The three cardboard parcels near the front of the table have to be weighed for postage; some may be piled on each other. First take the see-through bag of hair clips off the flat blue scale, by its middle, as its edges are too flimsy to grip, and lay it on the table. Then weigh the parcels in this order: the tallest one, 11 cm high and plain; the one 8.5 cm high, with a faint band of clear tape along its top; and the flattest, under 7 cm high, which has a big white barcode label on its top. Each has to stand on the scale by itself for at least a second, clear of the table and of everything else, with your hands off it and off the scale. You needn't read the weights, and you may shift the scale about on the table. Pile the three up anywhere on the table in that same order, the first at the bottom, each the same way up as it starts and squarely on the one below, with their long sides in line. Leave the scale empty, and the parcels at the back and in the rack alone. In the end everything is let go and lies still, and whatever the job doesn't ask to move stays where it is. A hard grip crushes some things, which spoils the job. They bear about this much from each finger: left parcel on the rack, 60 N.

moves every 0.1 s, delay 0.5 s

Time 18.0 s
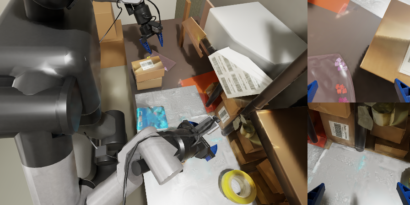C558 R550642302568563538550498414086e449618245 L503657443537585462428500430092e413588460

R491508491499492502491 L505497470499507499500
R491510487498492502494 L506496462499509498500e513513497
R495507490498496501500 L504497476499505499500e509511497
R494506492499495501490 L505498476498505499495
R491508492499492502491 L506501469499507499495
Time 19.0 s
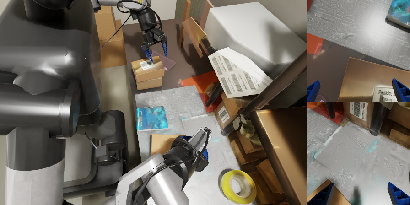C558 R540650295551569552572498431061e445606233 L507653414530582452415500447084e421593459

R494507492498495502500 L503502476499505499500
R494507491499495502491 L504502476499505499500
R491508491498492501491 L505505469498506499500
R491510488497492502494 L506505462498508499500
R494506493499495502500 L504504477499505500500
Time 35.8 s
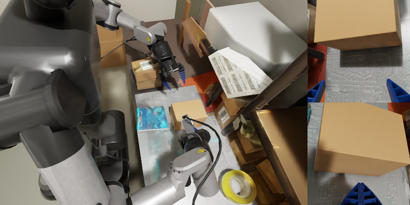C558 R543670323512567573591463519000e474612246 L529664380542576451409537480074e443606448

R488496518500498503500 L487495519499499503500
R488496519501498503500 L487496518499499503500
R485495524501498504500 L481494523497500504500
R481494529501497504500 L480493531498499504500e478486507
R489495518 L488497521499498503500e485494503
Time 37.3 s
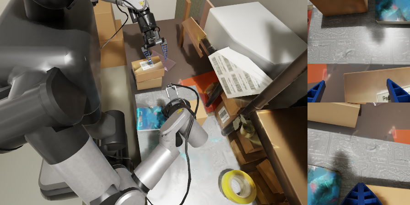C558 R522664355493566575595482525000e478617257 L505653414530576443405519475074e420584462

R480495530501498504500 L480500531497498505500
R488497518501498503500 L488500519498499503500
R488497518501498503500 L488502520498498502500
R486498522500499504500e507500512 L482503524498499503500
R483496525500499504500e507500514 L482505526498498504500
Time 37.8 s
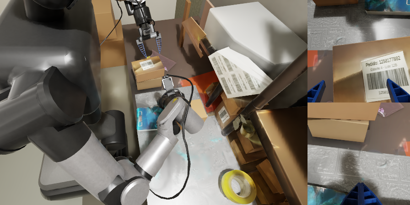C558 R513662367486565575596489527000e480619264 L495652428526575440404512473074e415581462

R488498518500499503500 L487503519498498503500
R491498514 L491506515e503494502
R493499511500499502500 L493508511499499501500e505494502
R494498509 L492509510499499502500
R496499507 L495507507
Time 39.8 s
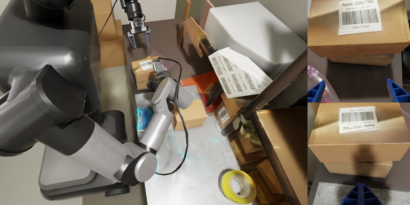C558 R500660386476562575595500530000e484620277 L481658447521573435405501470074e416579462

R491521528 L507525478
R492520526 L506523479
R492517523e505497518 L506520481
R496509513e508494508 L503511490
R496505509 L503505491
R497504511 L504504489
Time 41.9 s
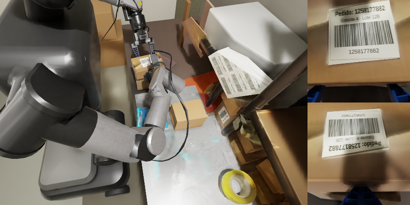C558 R496667404476563574595500531000e491616289 L487666433521575437405501469074e416583461

R500490476500499500500 L503494464
R498491483 L502494471
R497493484500499500500 L501498472
R497495476 L500500464
R497497469500499500500 L500499457
R496497469499499500500 L499500458
R496497470499499500500 L499500458498500500500
R496498470499499500500 L499500458e500511497
R495499469499499499500 L499500457e500514496
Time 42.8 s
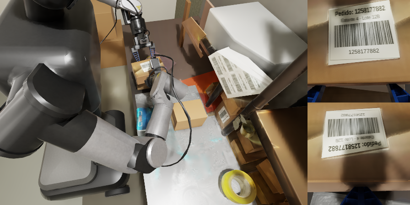C558 R498666393476566572595500531000e491616281 L488666421522574437405501468074e415582461

R496500469 L499500457
R495500470500500500500 L498500458
R496500470499500500500 L499501458
R496500469499499499500 L499501457
R496501469499500499500 L499500457498500499500
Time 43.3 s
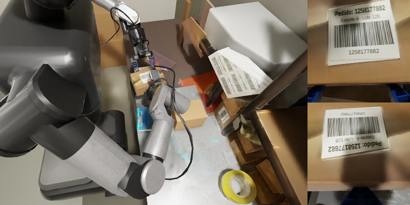C558 R497668373477570568595500532000e489613264 L487668401522574437406500467074e416585461

R497501469499500500500 L499500457
R498501469499500500500 L500500458
R498502470499500500500e485493480 L501500458e504533483
R499502470499500500500e484494482 L502501458e505534479
R500503469499500500500 L503501457
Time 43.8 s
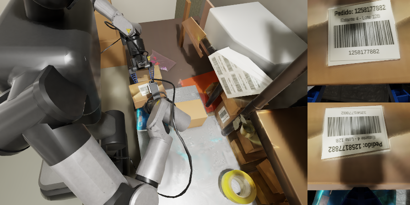C558 R496670354478573565594500533000e484609251 L486671383522575437406500467074e419594458

R501503469499500499500 L503500458
R503504470499500500500 L505501458
R504504470499500500500 L506502458
R505505471498501500500 L507502459
R507505471 L509502460
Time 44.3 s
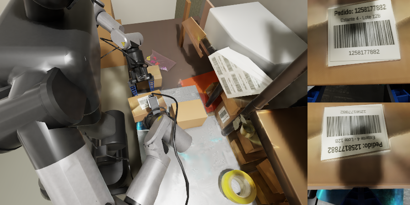C558 R497673336478576561594500534000e477603240 L487674365523575438406500466074e422608450

R510505472499501500500 L512503460
R511506472498501499500 L513503460
R512507474 L514505462
R513508475499501500500e496502500 L515506463
R515508476 L516505464
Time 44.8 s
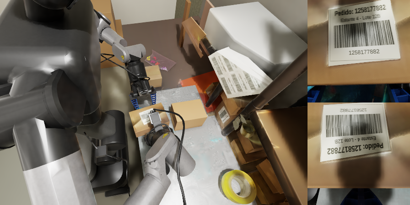C558 R500676318479579558594500534000e473597233 L490677347523575437406500467074e429621437

R516511479500500500500 L518508467
R518513480499501500500 L520510468
R514510487 L516508476
R509514494 L511512482
R507520497501500501500 L509519485
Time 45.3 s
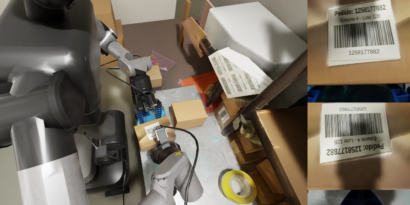C558 R507681303481582554594500533000e472595230 L497681332523574437406500467074e436628424

R502519501 L504517489
R499516505 L501513493
R501507498 L496504504
R504499489 L493497513
R508481479 L490484524
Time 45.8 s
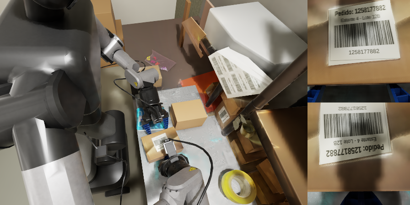C558 R515690292482584552595500533000e473597233 L506690321523574437406501467074e444631414

R510466473 L489473531
R511462473 L489467530
R509464475 L489469530
R505479485 L493482517
R502494494 L498496505
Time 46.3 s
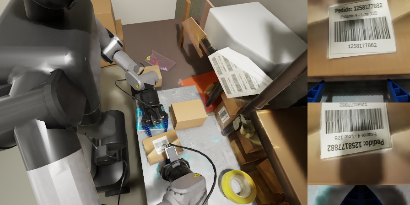C558 R516692290481582553594501533000e475599235 L504692324523573436406500467074e443630415

L498501500
L498502500
L498502500
L498501500
hold
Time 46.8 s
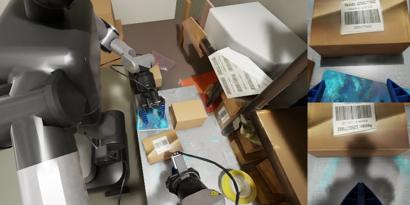C558 R520677279482583553595500533000e474590229 L500679336523573436406501467074e438626429

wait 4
R497501514501500499500 L497499515501501500500
R493501528503501499500 L495498529502501499500
R490500536504501499500 L497497537502501498500
R490501535503501499500 L496495536502501498500
R490501535503500499500 L496496537502500498500
R493501523 L497497523
R493500524503500500500 L497498524502501499500
R493501530503501499500 L497495530502502498500
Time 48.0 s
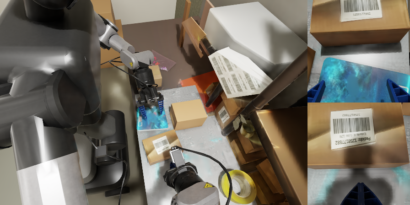C558 R519677286483582555595498531000e473591229 L498679343522574436405501468074e436623433

R490501536504500499500 L497496538503501498500
R492500524 L498497524
R493500524502500499500 L497497524e488488510
R493500530503501499500 L496496530501501498500
R489499537504500499500 L496498538503500498500
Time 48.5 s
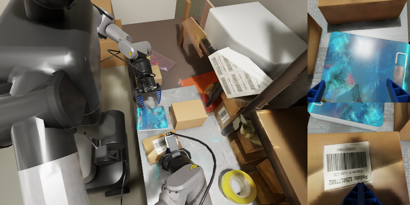C558 R515677303486579560596495529000e472595231 L496677361522575438404504471074e430614445

R494500524 L497498525
R494499525503500499500e497513508 L497498525501500499500
R493500530503501499500e496516510 L496497531501501498500
R490499537505501499500 L496499539503500498500
R493499524503500499500 L498499525
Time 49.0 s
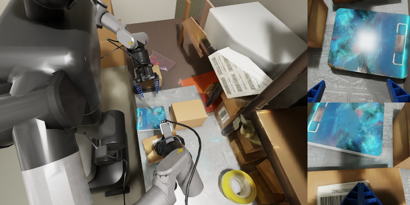C558 R512678316487576563596493528000e472599233 L493675374523576440404507472074e425606452

R493499524503500500500 L498499525502500499500
R493500531503501499500 L496497532502501498500
R490499537504500499500 L496498539503501499500
R492499525 L498499526
R494499525502500499500 L498499526502500499500
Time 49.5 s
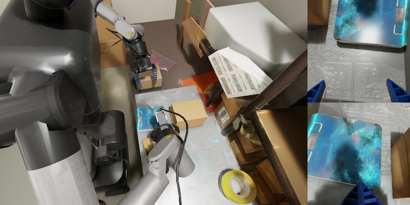C558 R508678331489573567596490526000e471606238 L491674390524578442404510474074e419595458

R493500531503501498500 L495498532
R490498538505500499500 L495499539503500499500e487492500
R493499524 L497500525e490497499
R494499524502500499500 L498499524501499498500
R493501530503501498500 L496498531501501498500
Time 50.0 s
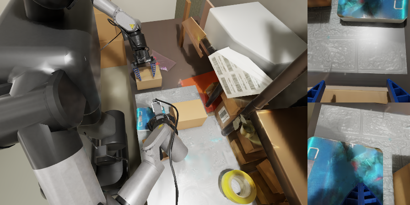C558 R505678343491571570596488524000e471611243 L489673402524578443404513476074e416588460

R489499537504501499500e493517523 L495500539503500499500
R493499524 L498499526
R492499524503500500500 L497500525501500499500
R493501528503500499500 L496500531501501498500
R491500532503500499500 L496501533502500499500
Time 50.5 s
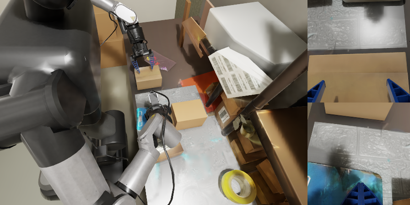C558 R502679357494567574596484522000e471617251 L486673417525579444404516478074e412585460

R493500525 L497500525
R494499520502500500500 L499501520501500499500e497507497
R496499516 L500503517501500498500e497508497
R497500513502500499500 L501503515
R497500511 L500502512
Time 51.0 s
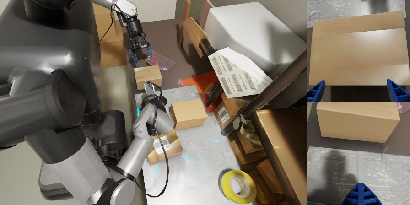C558 R498679372496564577596482520000e468623260 L484673432526580446404518480074e409583460

R497501509 L501501509501500499500
R497500508 L502500507
R498500507 L502500507
R498500506501500500500 L502500507
R498500506 L501501507
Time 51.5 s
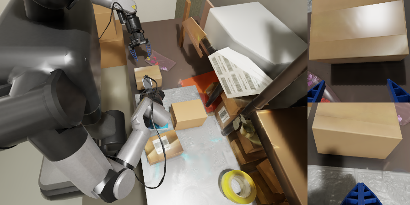C558 R496678381497561579596480520000e468626267 L482674441527581447404519481074e409585459

R498500506 L501501506
R498500504 L502500503
L502499501
hold
hold
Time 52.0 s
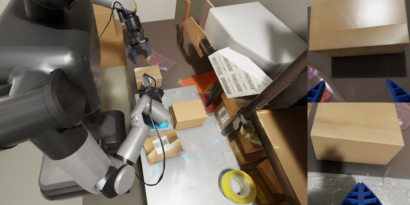C558 R496679384497561580596480519000e467627269 L482675445527581448404520481074e410586459

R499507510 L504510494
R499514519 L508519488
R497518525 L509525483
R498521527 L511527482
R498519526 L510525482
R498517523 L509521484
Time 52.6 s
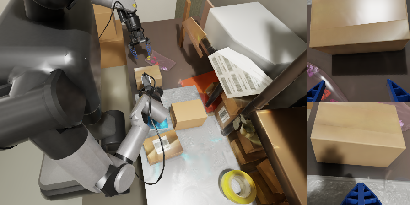C558 R495679386497561580596480519000e467627271 L482676445527581448404520481074e410588459

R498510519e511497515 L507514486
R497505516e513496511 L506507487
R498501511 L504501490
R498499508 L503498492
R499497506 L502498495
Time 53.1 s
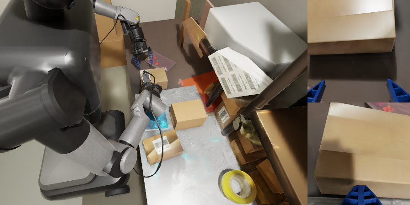C558 R495689399497560580596480519000e468629283 L486689436527581448404520481074e414596456

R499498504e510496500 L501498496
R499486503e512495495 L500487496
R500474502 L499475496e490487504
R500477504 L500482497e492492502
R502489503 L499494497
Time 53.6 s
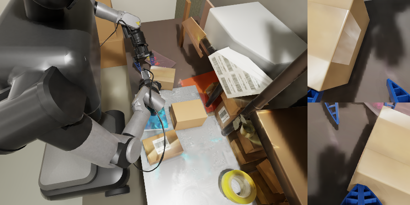C558 R494690404497561580596480519000e471628288 L488691432528581448404520480074e414598455

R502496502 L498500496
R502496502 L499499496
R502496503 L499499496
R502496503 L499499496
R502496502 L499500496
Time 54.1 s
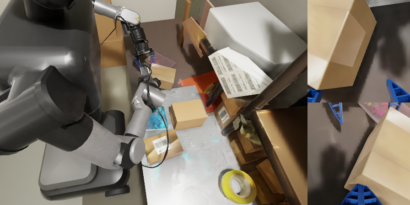C558 R493685404496561579596480520000e474627287 L488684432528581449404520480074e412595457

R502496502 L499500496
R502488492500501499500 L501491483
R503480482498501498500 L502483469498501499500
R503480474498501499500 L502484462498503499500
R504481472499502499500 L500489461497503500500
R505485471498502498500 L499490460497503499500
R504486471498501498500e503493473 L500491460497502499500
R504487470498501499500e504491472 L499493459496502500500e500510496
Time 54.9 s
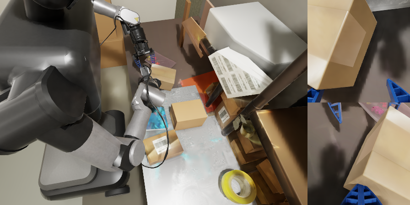C558 R493683401497563578596480519000e474627284 L489682429528581449404521480074e412594457

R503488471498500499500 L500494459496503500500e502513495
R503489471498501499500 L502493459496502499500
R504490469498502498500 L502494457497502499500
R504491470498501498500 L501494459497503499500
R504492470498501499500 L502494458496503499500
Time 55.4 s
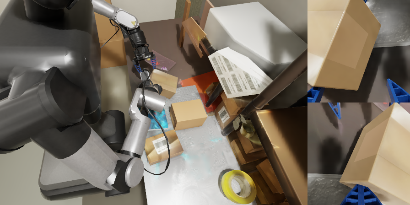C558 R495678384500569573596480518000e474625270 L490677412529579446404521480074e411593457

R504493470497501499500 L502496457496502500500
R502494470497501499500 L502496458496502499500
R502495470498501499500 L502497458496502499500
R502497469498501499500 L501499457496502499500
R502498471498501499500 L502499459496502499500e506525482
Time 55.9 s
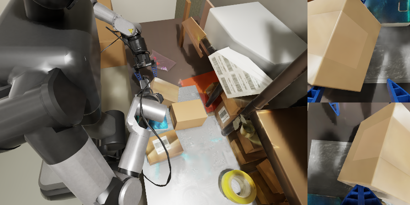C558 R496676367503574568596480518000e473619257 L492675395528577443404521481074e413599455

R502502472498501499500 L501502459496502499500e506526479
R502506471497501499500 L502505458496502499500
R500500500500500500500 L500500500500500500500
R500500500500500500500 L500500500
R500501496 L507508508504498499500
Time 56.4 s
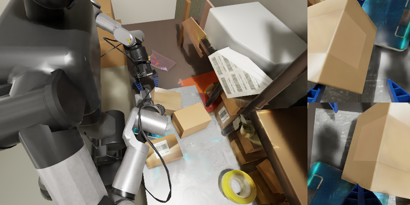C558 R498676347505579561596480517000e471612244 L494676375528575440404521482074e417608450

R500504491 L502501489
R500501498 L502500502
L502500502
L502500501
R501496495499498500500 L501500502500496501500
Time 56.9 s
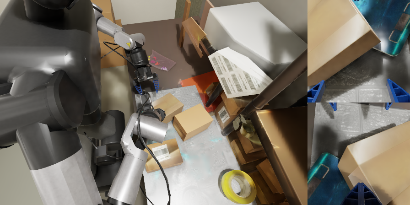C558 R499676343506579561596479517000e470609240 L494677372527575440404520482074e418611447

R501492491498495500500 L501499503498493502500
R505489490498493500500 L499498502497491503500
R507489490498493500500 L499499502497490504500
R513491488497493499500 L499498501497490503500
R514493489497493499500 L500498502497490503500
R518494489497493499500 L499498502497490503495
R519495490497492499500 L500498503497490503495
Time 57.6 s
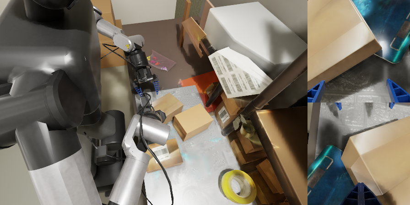C558 R498673340501580560595481524000e472605238 L494677372531574440405517473074e416613445

R524497490497492499500 L499498502496490503500
R526498491497492499500 L500498502496490502500
R527500492497493499500 L499499502496491502500
R524500495498494499500 L499499502497492502500
R519500496498495500500 L500499502498493501500
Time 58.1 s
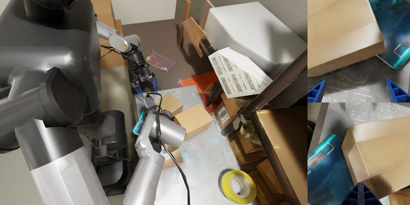C558 R503670336494582557591482536000e480599237 L494677373536573442410510457070e411614443

R511500498499497500500 L500499500499496500500
R509501499499498500500 L500499500499497501500
R508502498499497500500 L500499501
R509502499 L500499501499498500500
R506502499499498500500 L500499501499497500500
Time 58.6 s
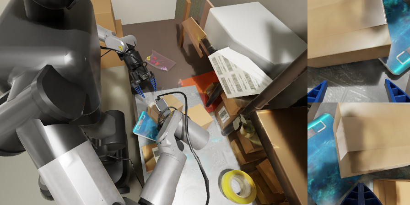C558 R515669331487585551585483551000e488596241 L493676374543571444419503442069e405615440

R505501499
R505501499499498501500 L500499500499498500500
R505501499
R506501499500498500500 L500499501499498501500
R503501499
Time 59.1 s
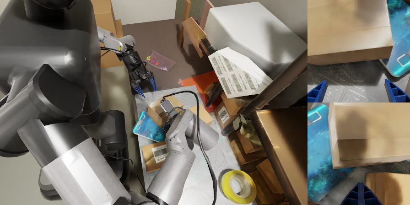C558 R520670331486586550582482554000e491595244 L493676374545571445422501438069e403615439

hold
hold
hold
R498509505 L505506495
R496516510 L508513491
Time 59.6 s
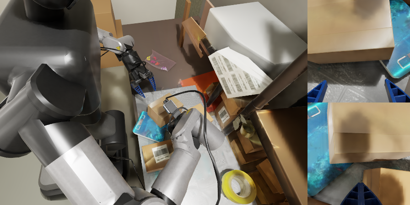C558 R522670330484586549581483557000e492596246 L493676375545570445423500436069e402615438

R494521512 L510517488500500499500
R494522512500501500500 L511517488
R493521512 L511516487501501499500
R492519512 L512515488
R493514510 L510510488
R492510509500500500500 L509506490
